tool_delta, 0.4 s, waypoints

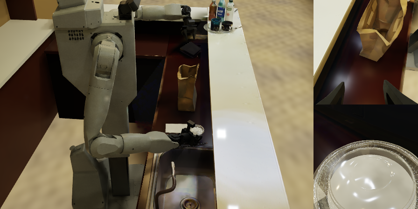R 238 1280 1549, 71 30 64, 67 0 -74, 65. L 237 948 2195, 13 71 -69, -98 0 -18, 50. Base. Head -6 57. Camera 1495, 0 56 83, 100 0 0

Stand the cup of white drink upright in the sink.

R507505493501499500497 L500500500500500500499 B500500500
